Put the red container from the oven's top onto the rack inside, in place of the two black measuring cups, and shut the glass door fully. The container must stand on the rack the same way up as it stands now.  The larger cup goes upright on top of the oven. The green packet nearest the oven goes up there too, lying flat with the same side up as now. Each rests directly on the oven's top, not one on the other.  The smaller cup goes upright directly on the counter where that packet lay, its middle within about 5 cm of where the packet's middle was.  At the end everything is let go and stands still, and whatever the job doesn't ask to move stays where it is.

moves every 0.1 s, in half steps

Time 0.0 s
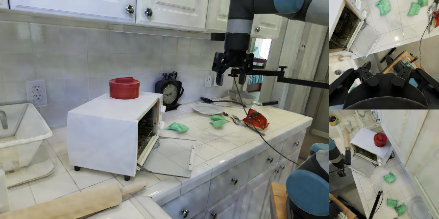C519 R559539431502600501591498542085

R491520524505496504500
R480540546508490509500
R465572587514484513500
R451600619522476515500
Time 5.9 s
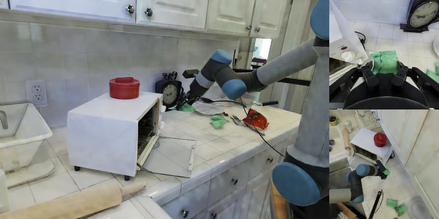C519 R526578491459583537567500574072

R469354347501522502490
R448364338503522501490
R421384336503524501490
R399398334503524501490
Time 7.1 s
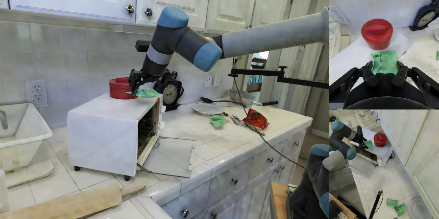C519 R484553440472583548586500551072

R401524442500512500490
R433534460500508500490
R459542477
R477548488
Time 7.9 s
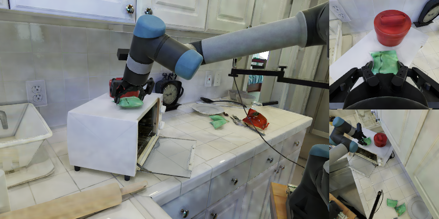C519 R473560434474583549588500547072

R498508501500500500512
R498506501500500500512
R498504501500500500511
hold
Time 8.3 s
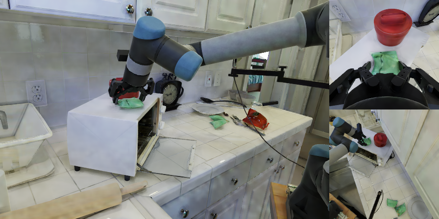C519 R473561434474583549588500547084

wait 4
R503472501
R506444503503498501500
R547432514507478505486
R587426526515458510486
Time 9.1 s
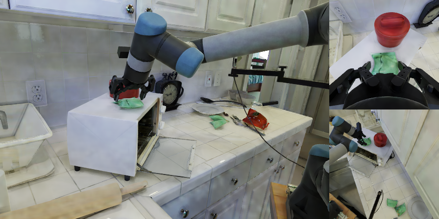C519 R475557434472583549587500549084

R633440541522432517469
R665456550528414525469
R661500554532402535469
R648540555536398542472
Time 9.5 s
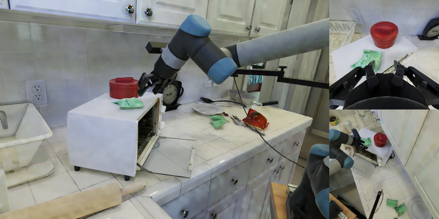C519 R491553441450575543567502574056

R609578548534406547480
R576602539531416549486
R542626533527426551493
R522644529523432551495
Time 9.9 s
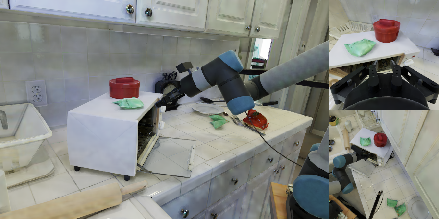C519 R501566447423558527535502594040

R506648526517440550500
R497646523513446546500
R496608514508462534500
R500572507506476522500
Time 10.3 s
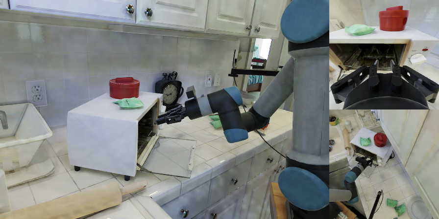C519 R501582450410541511513501599038

R501540502503486512500
R501518502501494506500
R501508502
hold
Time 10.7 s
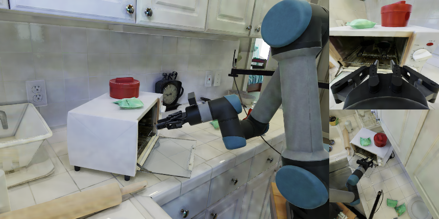C519 R501586450408538508509501600038

hold
hold
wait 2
R475504501
R453510502
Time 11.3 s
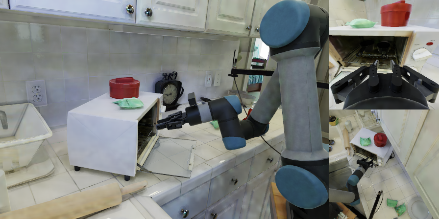C519 R500586450408537508509501600038

R433512504
R424512505
R422512506
R424510505
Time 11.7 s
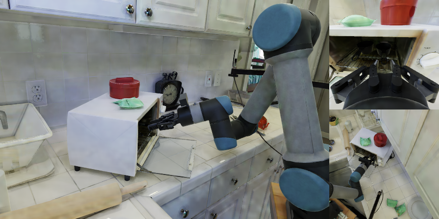C519 R492588451408538508509501600038

R444506503
R462502502
R477500500500500500462
R488500500500500500462
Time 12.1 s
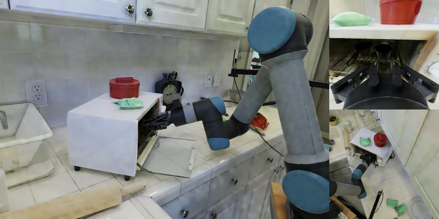C519 R487589451408537508509501600038

R493500500500500500462
R496500500
R497500499500500500473
R497500499500500500480
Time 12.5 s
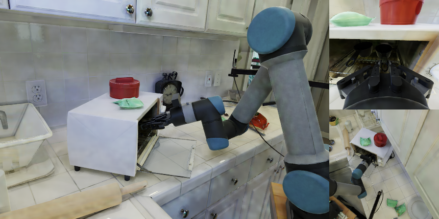C519 R486589451408538508509501600020

R500500500500500500480
R500500500500500500480
hold
R518486499500498500490
R534472499500496500490
R583460496500490500490
R625450497501486502490
R660452500501480502490
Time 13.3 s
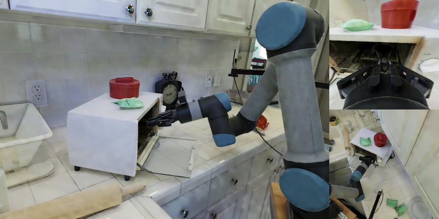C519 R494585451408538505505501600020

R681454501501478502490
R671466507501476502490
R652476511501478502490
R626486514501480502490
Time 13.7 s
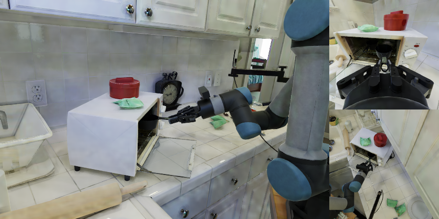C519 R514581452408539495495500600020

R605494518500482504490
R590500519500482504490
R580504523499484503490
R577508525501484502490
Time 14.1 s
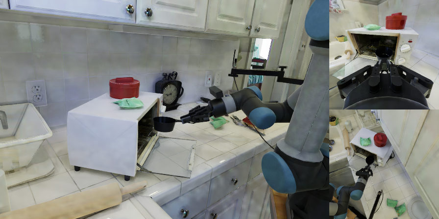C519 R526581455408538488487501599016

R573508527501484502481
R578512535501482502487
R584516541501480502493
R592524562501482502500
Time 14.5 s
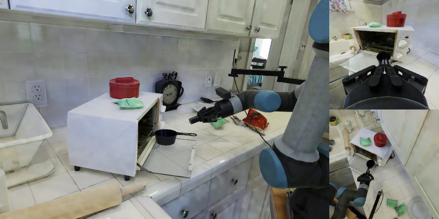C519 R535583459409538481480501598001

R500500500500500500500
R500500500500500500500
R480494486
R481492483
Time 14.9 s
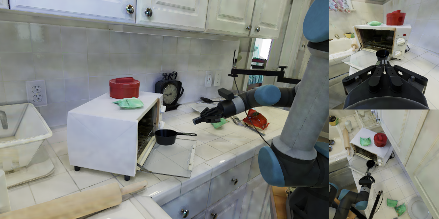C519 R537584461410538480478501598001

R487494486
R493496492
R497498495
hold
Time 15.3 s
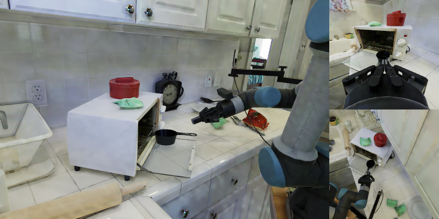C519 R536584460410538480479501598001

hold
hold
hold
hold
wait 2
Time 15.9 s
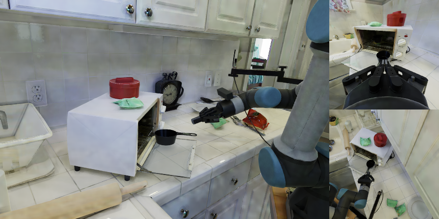C519 R536584460410538481479501598001

R509512492503508489537
R519524484504516479537
R529542474506524466537
R536554467507530457537
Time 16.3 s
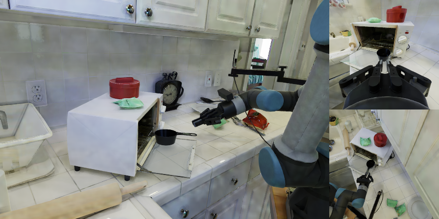C519 R538586458412545485484501599020

R537560465505534453526
R539562463505534453512
R529548474502526464500
R520532483502518476500
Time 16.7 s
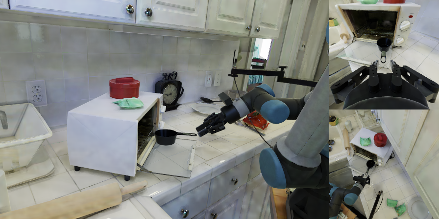C519 R542593454421561497497501600038

R512518493502510487500
R507510496500506493500
R503504498
hold
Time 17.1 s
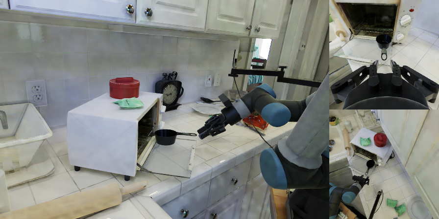C519 R543595453423564500500500600038

hold
hold
hold
hold
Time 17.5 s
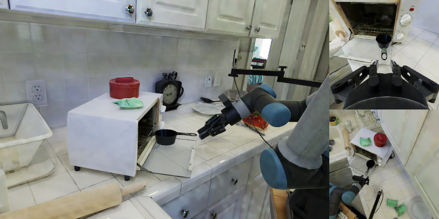C519 R543595453424564500501500600038

R484506500
R467512499
R453514499
R444514500
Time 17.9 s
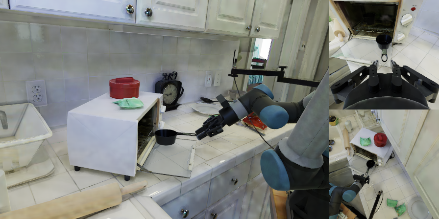C519 R540596453423564500500500600038

R443510501
R443508501
R457504502
R470502501
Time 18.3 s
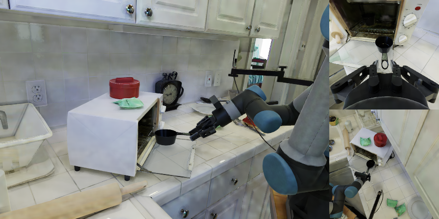C519 R534597453423564500500500600038

R483502503500502500461
R492500502500502500461
R495500503500502500461
hold
